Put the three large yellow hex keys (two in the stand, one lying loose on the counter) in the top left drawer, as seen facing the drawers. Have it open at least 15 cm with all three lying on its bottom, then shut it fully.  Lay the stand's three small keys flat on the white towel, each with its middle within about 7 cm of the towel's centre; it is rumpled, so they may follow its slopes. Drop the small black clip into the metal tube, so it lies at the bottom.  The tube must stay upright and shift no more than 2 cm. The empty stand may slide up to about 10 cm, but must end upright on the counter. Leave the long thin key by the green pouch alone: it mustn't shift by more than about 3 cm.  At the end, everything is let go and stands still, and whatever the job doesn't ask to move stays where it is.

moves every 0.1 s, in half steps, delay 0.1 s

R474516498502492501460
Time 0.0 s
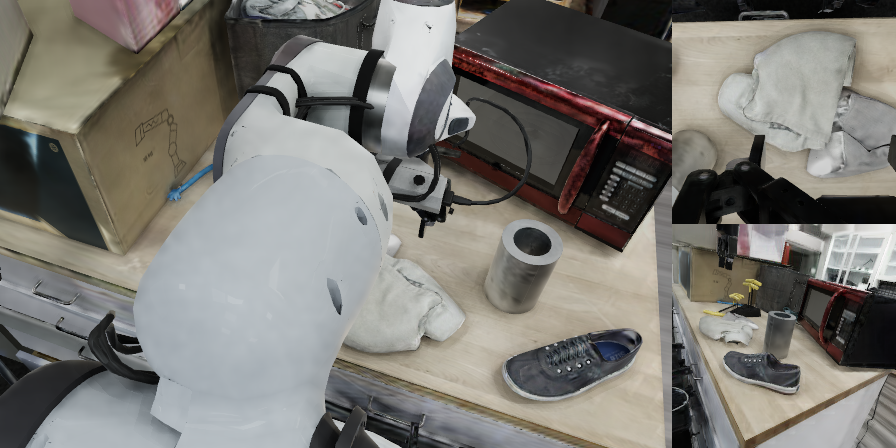C548 R520650376499600497406501535087e484571264

R449532494501484503460
R427546494503476504460
R434542493505478503460
R433542491508476502460
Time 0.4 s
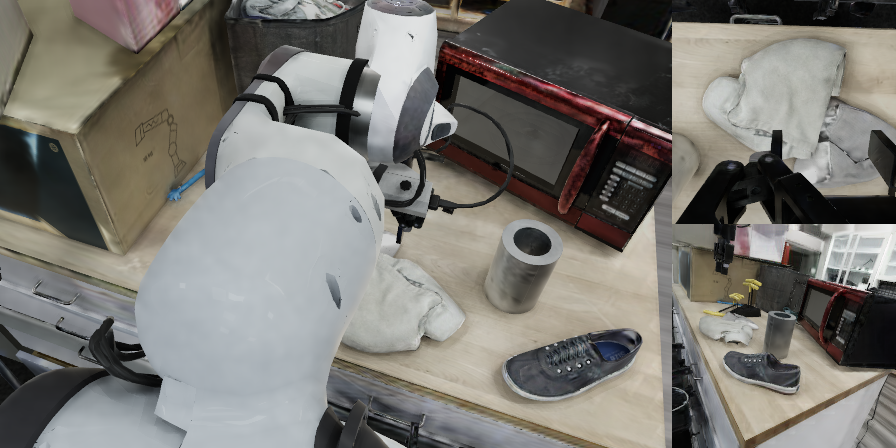C548 R513656377498600495404500527055e485572263

R430544487510474503471
R422546485509472505481
R436538485508476502490
R433540486508476502500
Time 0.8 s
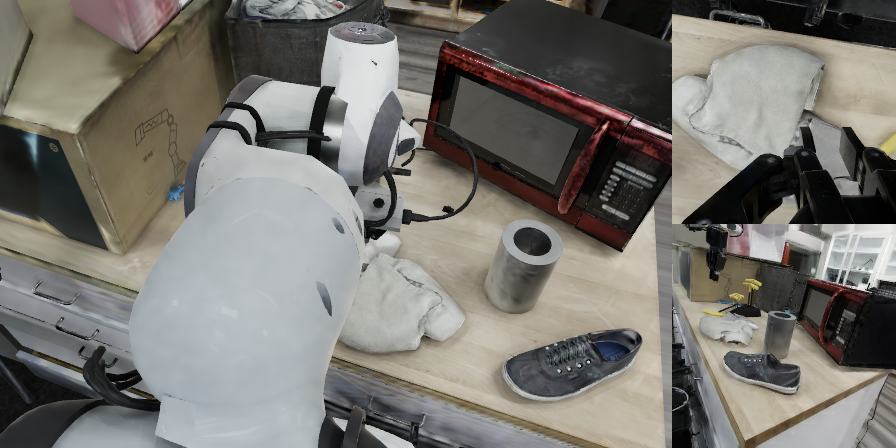C548 R502662375497600496401498515026e486573261

R430542487509474505500
R421548487509472505500
R437540488509476505500
R437540488509476505500
